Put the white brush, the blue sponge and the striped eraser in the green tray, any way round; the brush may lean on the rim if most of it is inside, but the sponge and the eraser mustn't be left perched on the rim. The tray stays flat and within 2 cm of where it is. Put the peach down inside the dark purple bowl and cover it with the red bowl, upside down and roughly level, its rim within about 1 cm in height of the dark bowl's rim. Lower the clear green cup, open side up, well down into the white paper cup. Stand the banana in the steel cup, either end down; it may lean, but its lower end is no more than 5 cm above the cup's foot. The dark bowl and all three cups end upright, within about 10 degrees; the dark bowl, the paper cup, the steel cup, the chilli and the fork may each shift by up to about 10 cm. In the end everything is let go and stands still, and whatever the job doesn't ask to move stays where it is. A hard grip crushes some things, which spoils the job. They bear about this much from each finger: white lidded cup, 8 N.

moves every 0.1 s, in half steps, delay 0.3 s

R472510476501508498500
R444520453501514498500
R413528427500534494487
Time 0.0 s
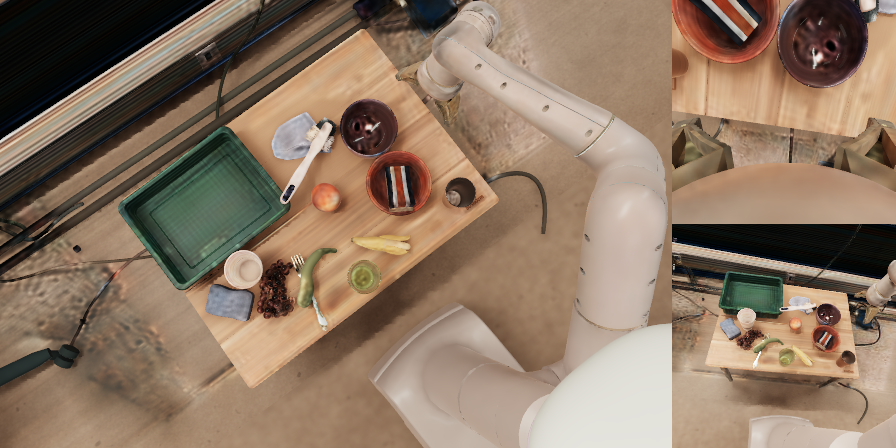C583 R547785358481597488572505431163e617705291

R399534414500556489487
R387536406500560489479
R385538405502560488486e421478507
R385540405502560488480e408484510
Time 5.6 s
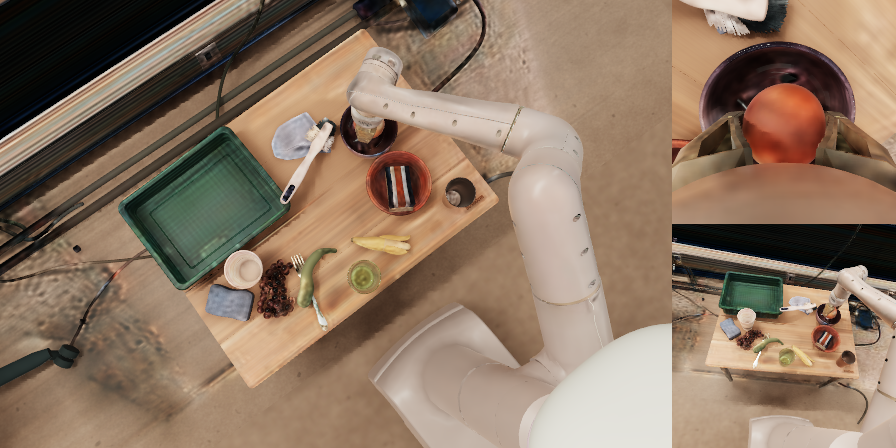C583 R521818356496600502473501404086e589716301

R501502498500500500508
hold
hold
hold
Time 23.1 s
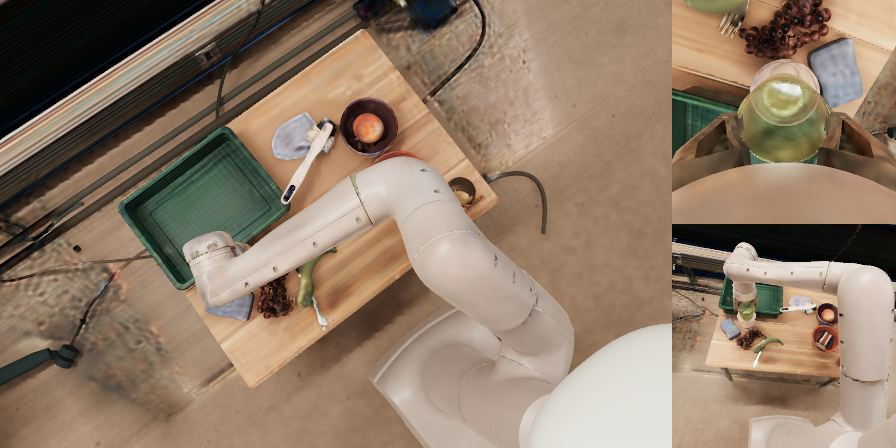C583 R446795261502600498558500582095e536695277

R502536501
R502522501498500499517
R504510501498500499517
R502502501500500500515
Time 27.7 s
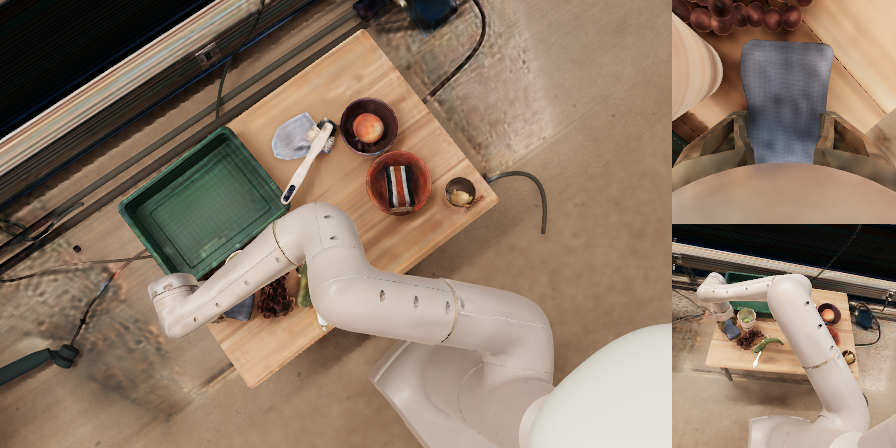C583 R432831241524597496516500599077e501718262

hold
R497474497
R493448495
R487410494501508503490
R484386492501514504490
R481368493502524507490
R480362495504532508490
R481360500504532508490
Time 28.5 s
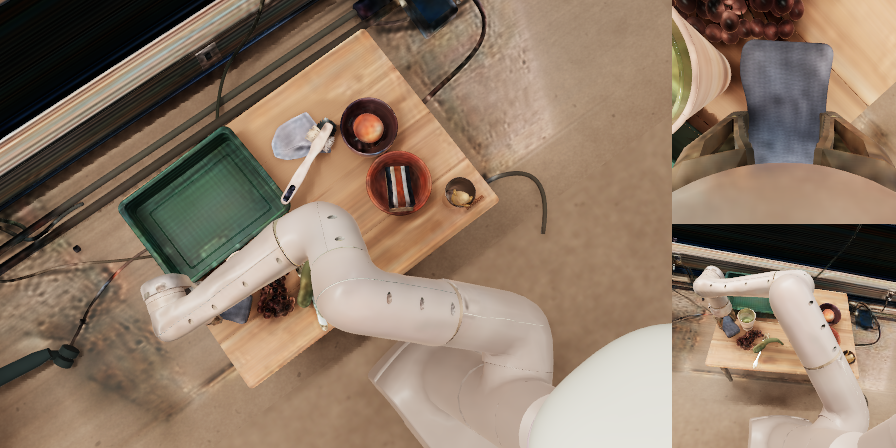C583 R432816240524597495521500598077e504711261

R479362505504532508490e529430478
R475400529504528508490e517450481
R467434546504522508490
R465492575502526505490
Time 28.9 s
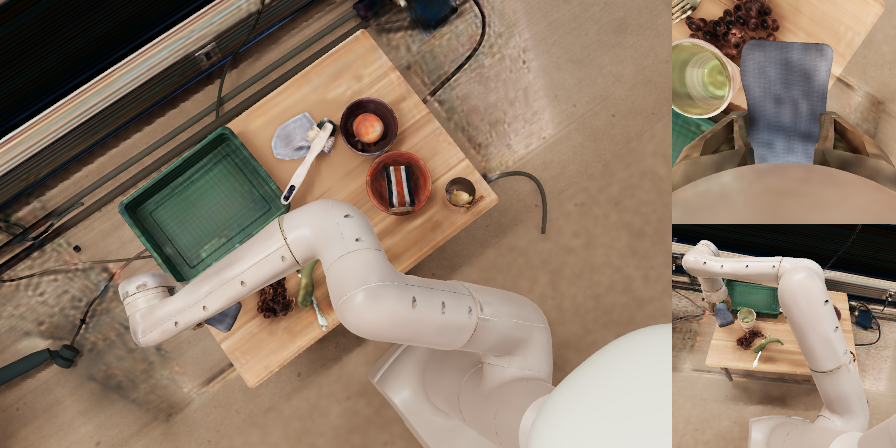C583 R428791240519598492544499590077e508701259

R463532599502532505490
R469566614503534503490
R469576614503536503490e471558515
R471584608503534503490e468566514
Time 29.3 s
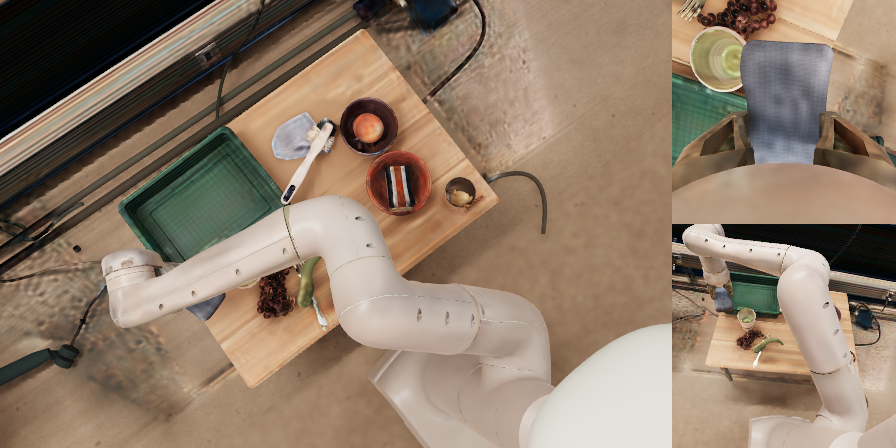C583 R420784254512599491560500580077e508700259

R470584604503530503490
R479580579500518500490
R488574564501508498490
R496546530
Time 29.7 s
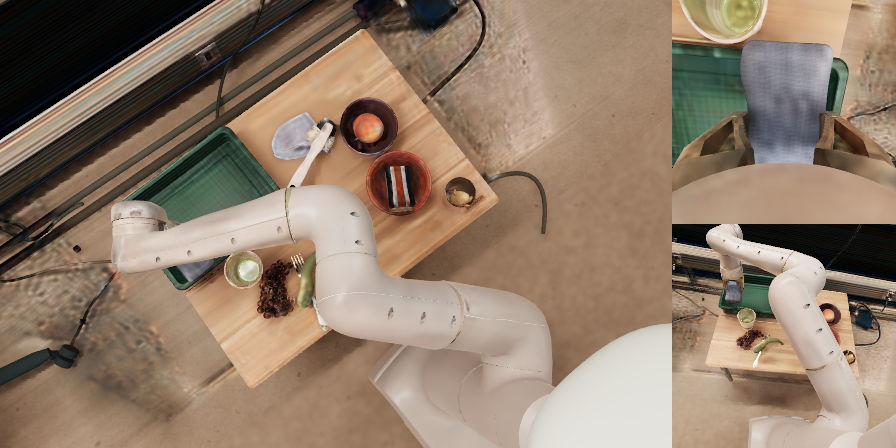C583 R413798276506599491577501564077e503711262

R502522511
R503504503
hold
hold
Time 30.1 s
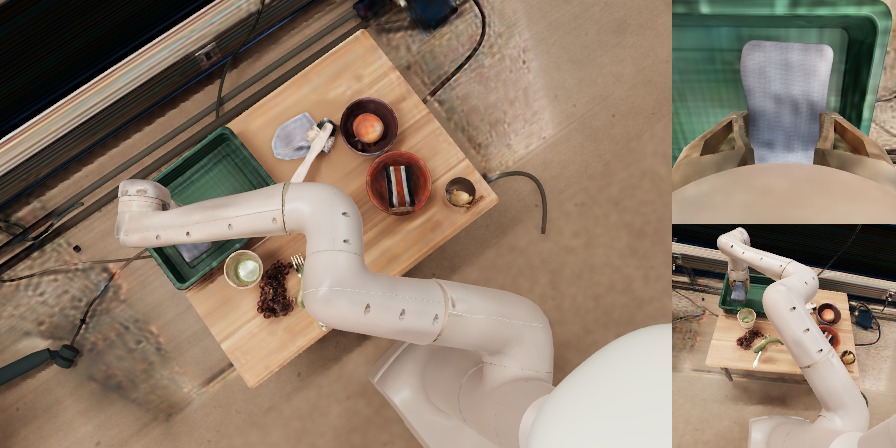C583 R411807283506599491579500561077e500722264

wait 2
R500526500
R500550500
R504572499
R504578499
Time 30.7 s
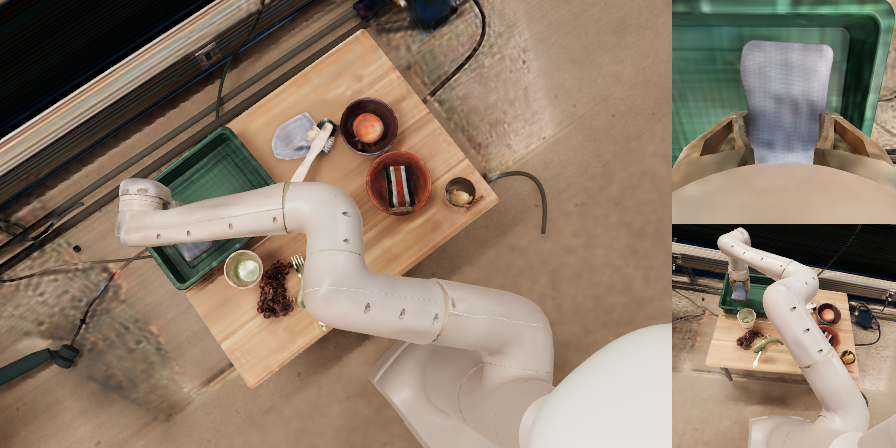C583 R411808284506599491579501561077e500723264

R504564499
R504550499
R502526501500500500522
R500512500500500500522
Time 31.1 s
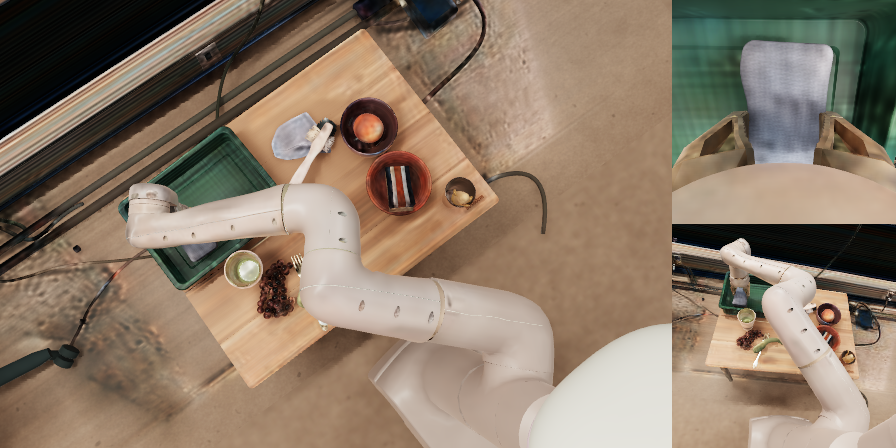C583 R411821284506599491579501561077e498728265

R498502499500500500519
hold
hold
hold
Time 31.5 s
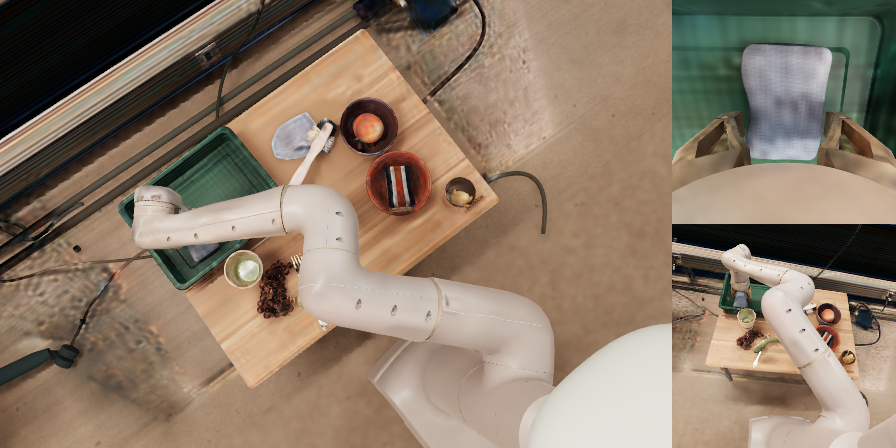C583 R411824284506599491579501561097e498730265

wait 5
R500472500
R500446500
R516428514499504502500
R534428524499508502500
R571436550494528504496
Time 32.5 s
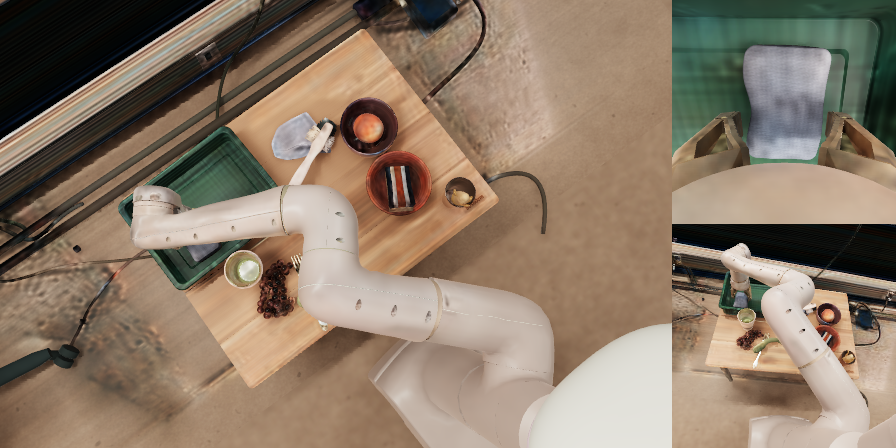C583 R412820284507599491579500561098e500727266

R595446567491544507500
R615454584490552509491
R616460587490554509493
R618466586489554507490
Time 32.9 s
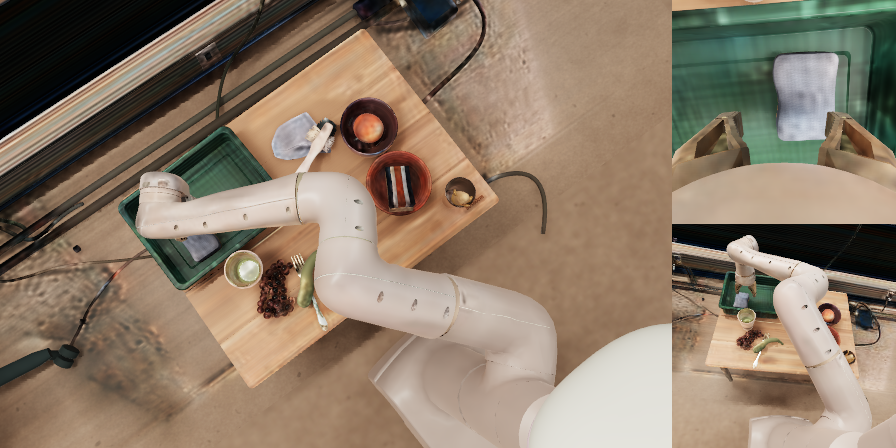C583 R423810290503599487588503547095e511716272

R618472586489554507493
R619478584488554509490
R621482584488556509493
R623488585489556507492
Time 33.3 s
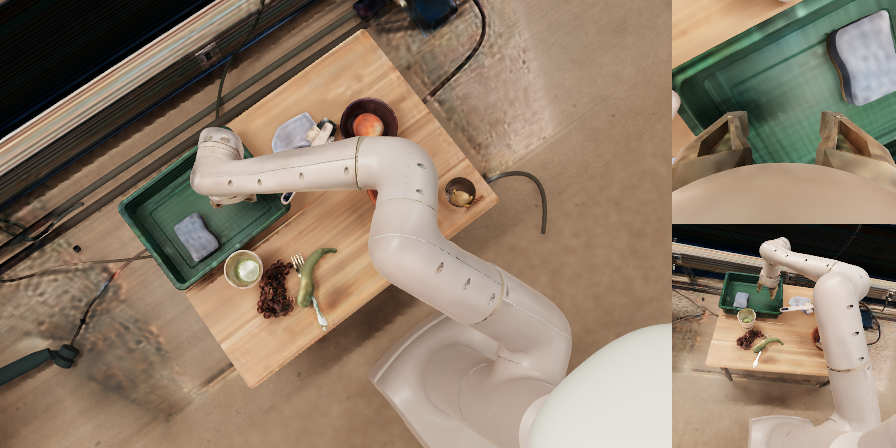C583 R445805306492598480599510510083e534705283

R621492584489554507495
R617506579492548506500e615496529
R615518576492542506500e607504527
R582538552494526504500
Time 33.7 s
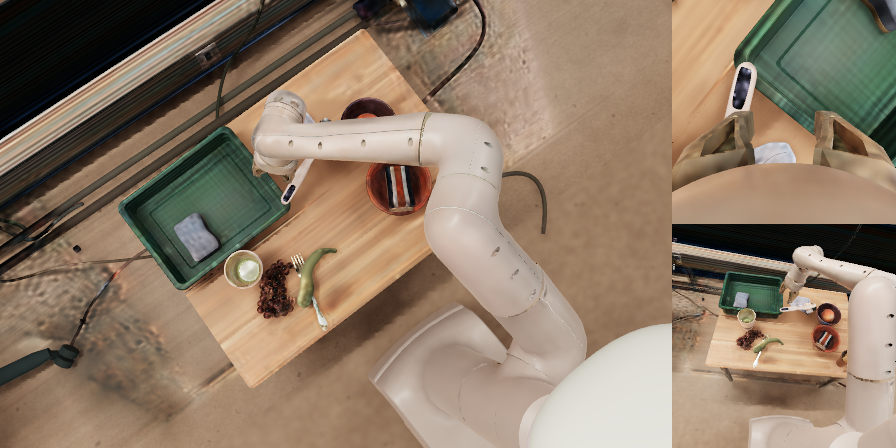C583 R467803322479595477595514472073e555700290

R551552530498512499500
R517536506
R508516501
R504502501
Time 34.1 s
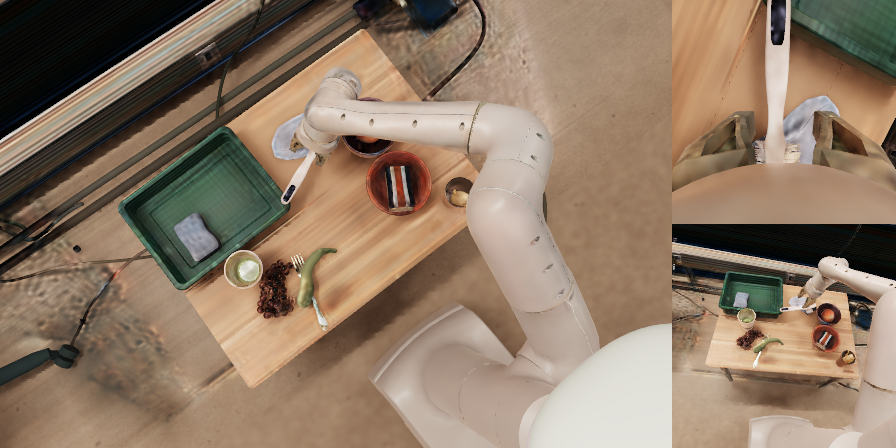C583 R483809332472594479587516454073e569701294

hold
hold
hold
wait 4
R495520496
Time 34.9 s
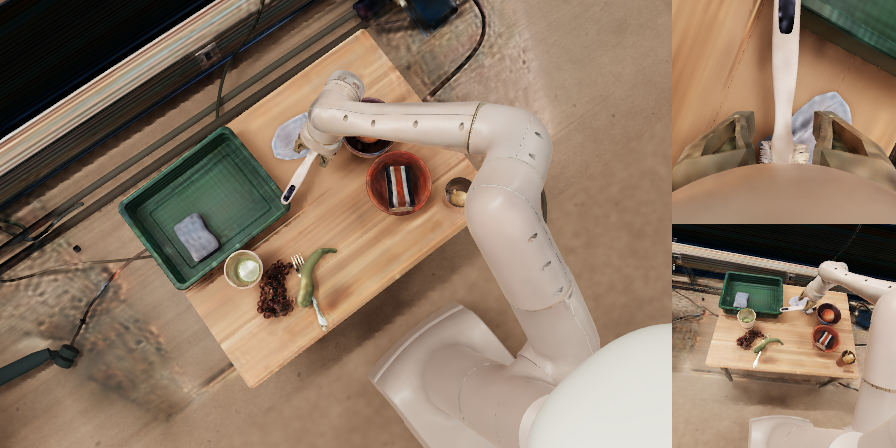C583 R484811332472594479587515453073e569703295

R487540494
R486554487
R484556486
R488548487
R489540488
R494522494500500500460
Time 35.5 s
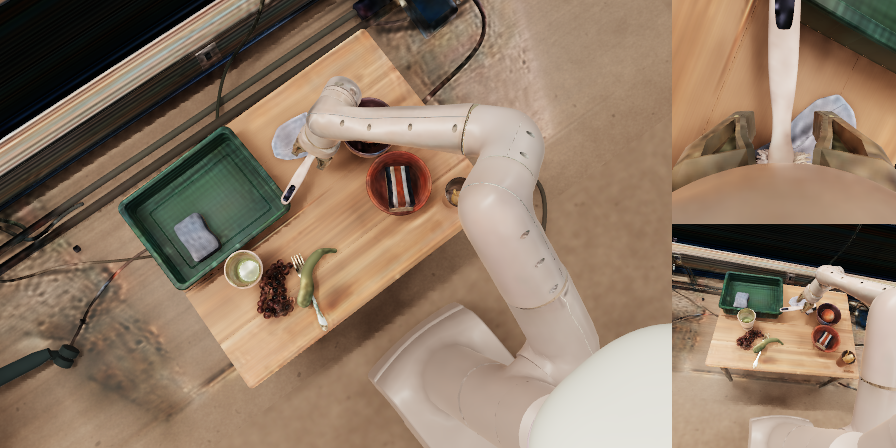C583 R481819332472594479587516453073e566706296

R498510495500500500460
R499502497500500500460
R499500497500500500460
R498500499500500500471
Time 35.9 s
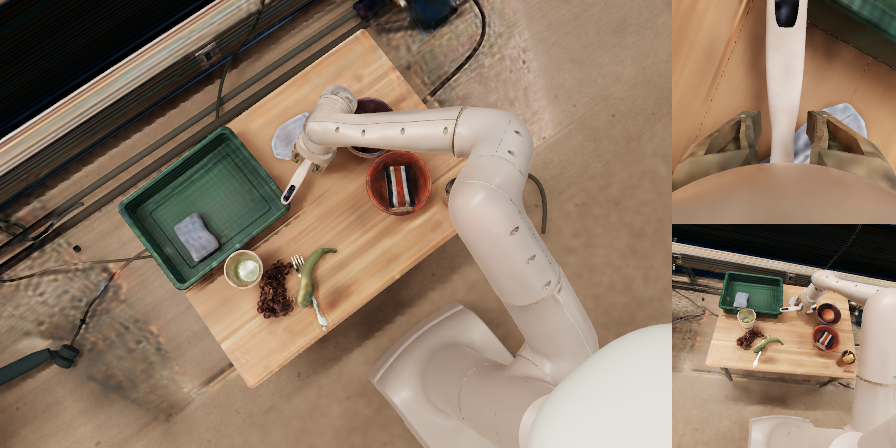C583 R480824330472594479587516453041e564709297

R498500499500500500471
R498500499500500500471
hold
hold
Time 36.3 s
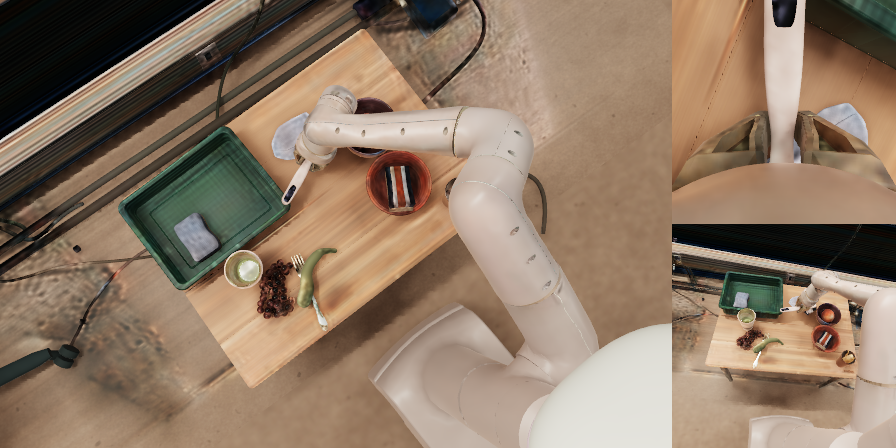C583 R480824330472594479587516453029e564708297

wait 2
R498470499
R498440499
R462416493505506498490
R429412486510512495490
R387430471513516492490
R366452466516520491490
R352474457517518489490
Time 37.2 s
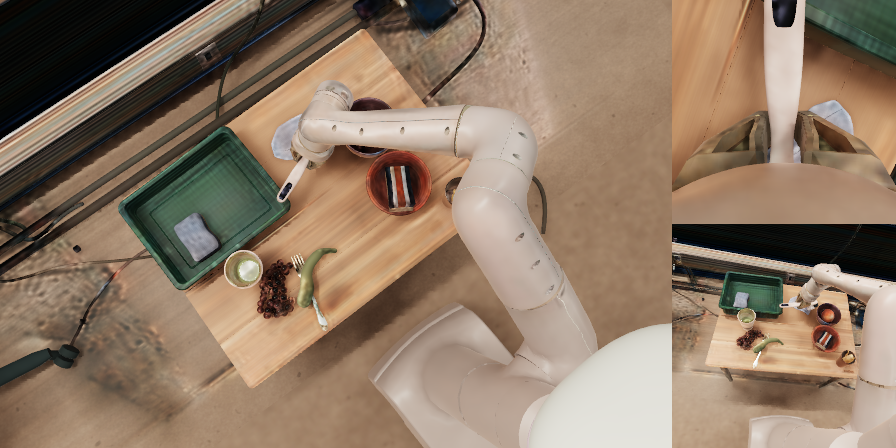C583 R475812329474595483584514448029e559703293

R351484454517518487490
R351498452515518486490
R353504449515518486490e356556439
R355512449515518486490
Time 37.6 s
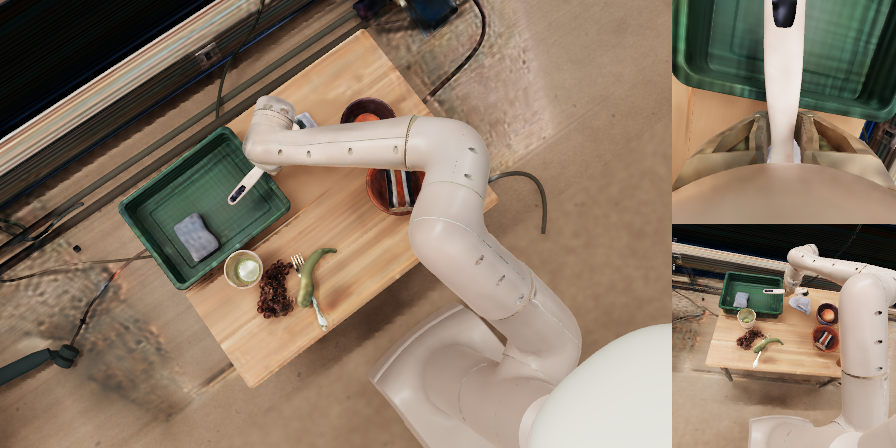C583 R450804325481598499575514435029e538702284

R358520451515516486490
R385534458510508491490
R411546463504502495490
R461534484
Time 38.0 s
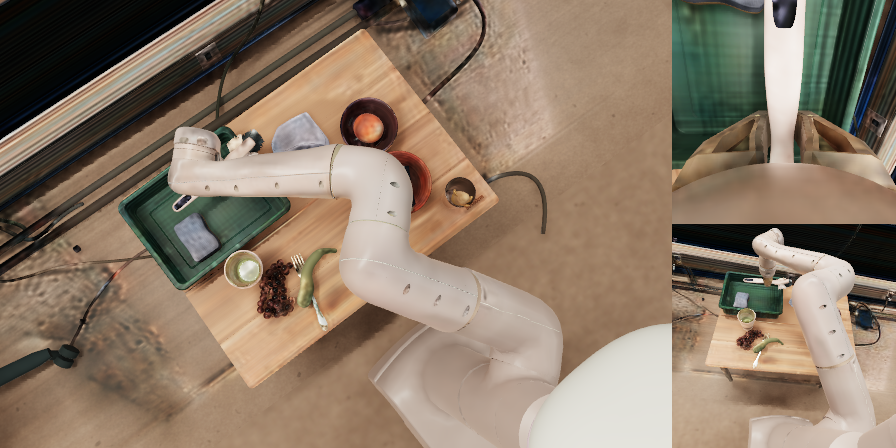C583 R422803318490599512565515425029e513713273

R489520494
R502504501
hold
hold
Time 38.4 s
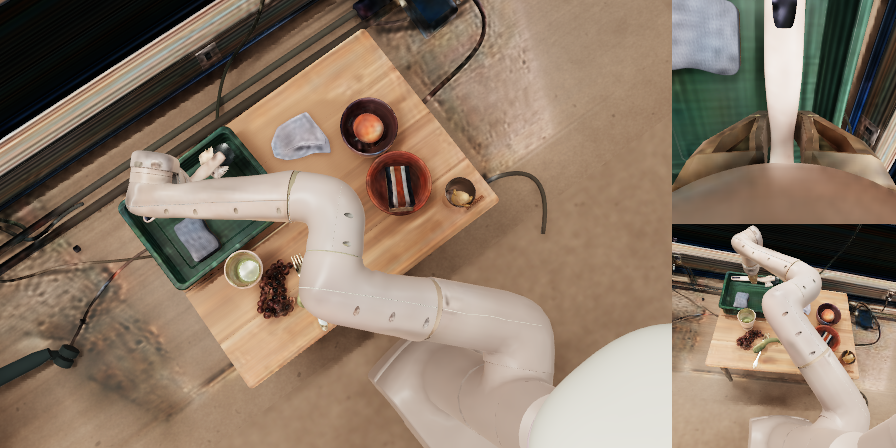C583 R410809313492599513565515425029e499727266

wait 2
R501524503
R500550500
R502574501
R504580499
R506566500
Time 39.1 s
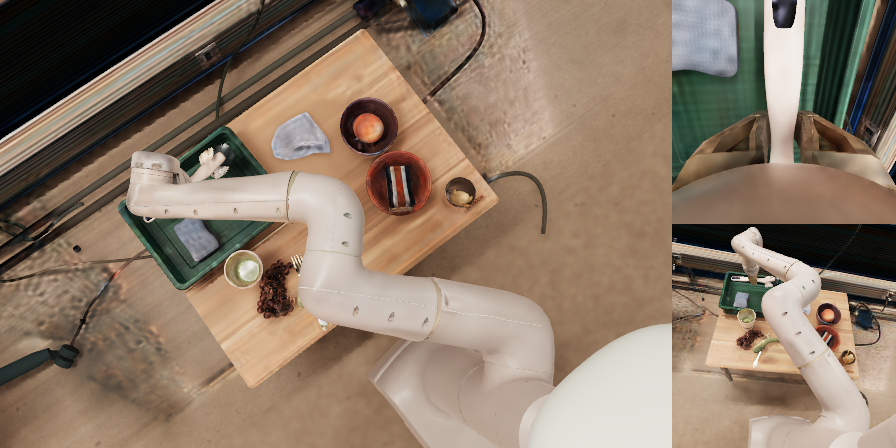C583 R410812314492599514564516425029e499729266

R504550499
R502526501500500500522
R502512501500500500522
R501502503500500500519
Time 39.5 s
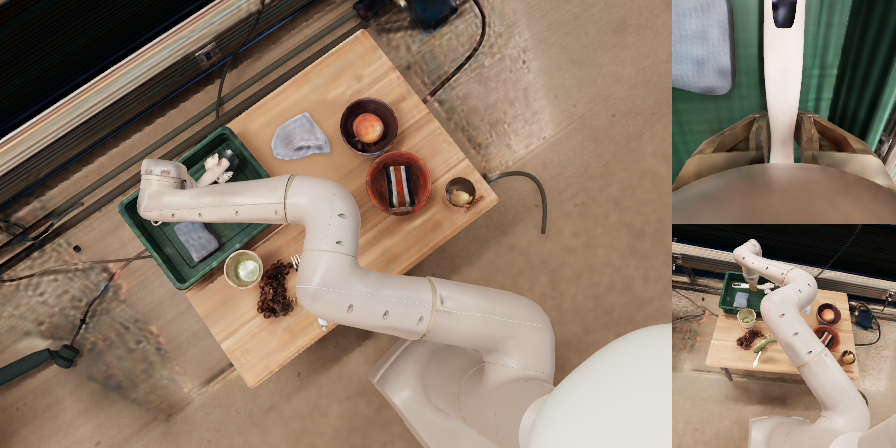C583 R410825313492599514565515425029e498734266

hold
hold
R502504501
hold
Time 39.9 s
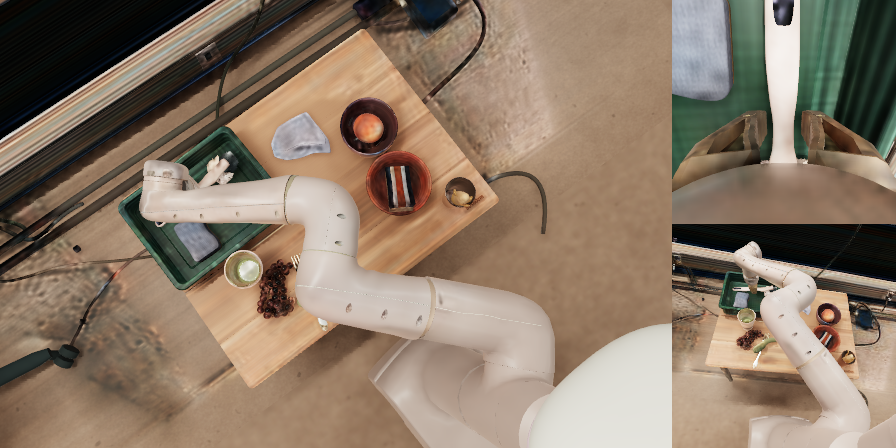C583 R410826314492599514564516425049e497736267

hold
hold
hold
hold
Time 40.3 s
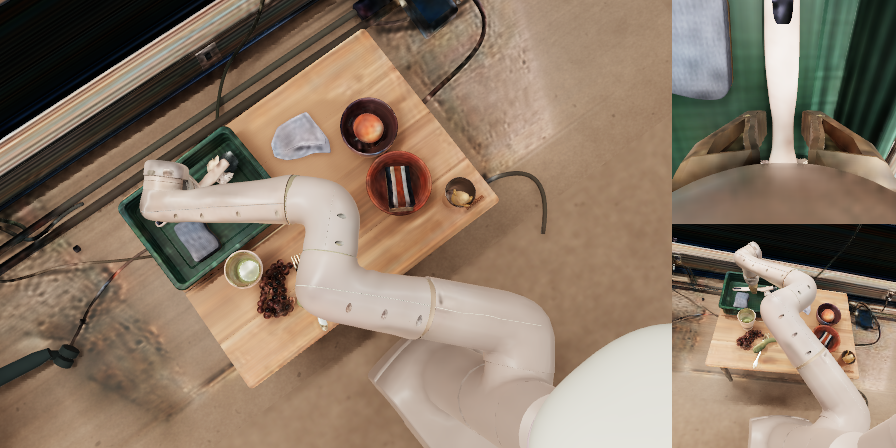C583 R411826314492599514564515425049e498734267

R500470500
R500440500
R525414500500496500500
R552410501500494500500
R593418507497484501506
R619432510497476501506
R639448514496474499512
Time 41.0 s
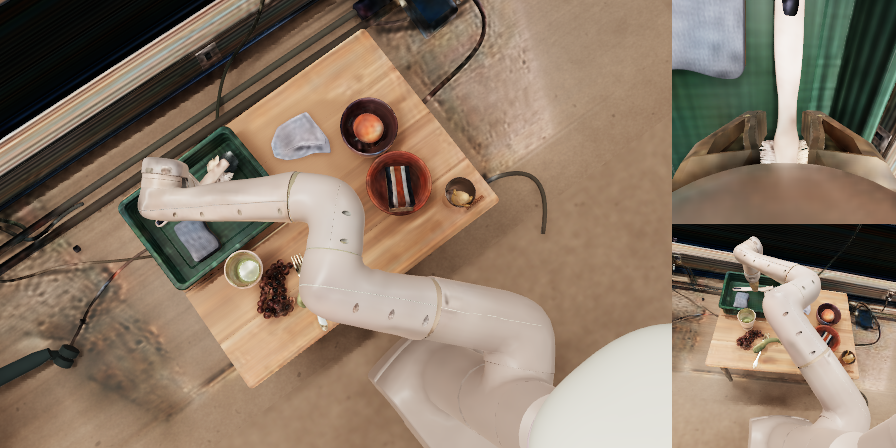C583 R417816313494599513567513427049e504723268

R637454514496472501509
R641468515496472499513
R645472516496474499509
R645478516496474499514e634448534
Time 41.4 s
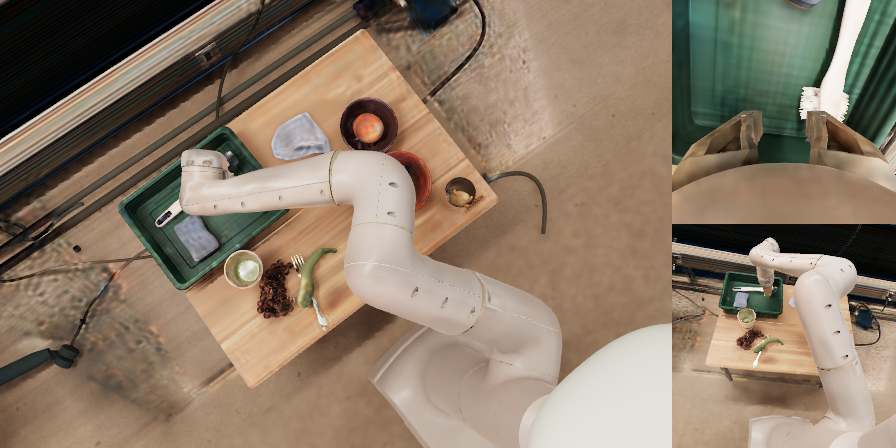C583 R442808312494599508581510442063e524702275

R645480516496472499510e634456530
R648484518494472498513
R648486518497474497509
R647490515497474497513
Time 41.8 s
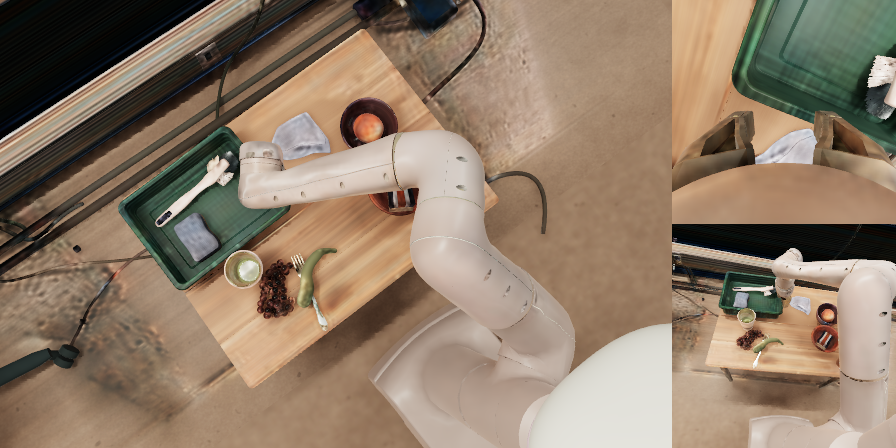C583 R469806312495600503592506462079e548690281

R648492513496474499509
R648494513496474499509
R650496514497474497505
R648500511497478497500
